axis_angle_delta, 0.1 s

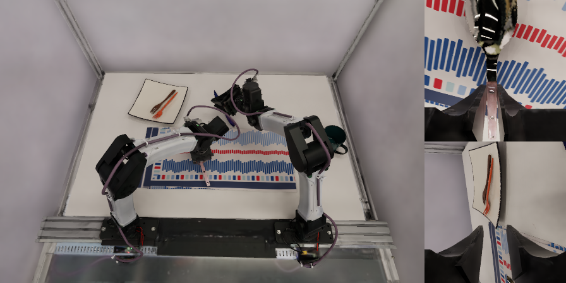R 485 4 118, 67 63 -39, -10 -44 -89, 28. L 255 63 51, 31 14 -94, 34 -94 -3, 11. Camera -168 5 942, 49 1 -87, 2 -100 0

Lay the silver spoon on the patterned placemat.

right position: 1.8 2.2 -1.4; rotation: -0.06 0.83 -0.55 2.5; gripper: 2.8
left position: 0.7 2.6 3.8; rotation: -0.23 -0.15 -0.96 4.6; gripper: 0.0
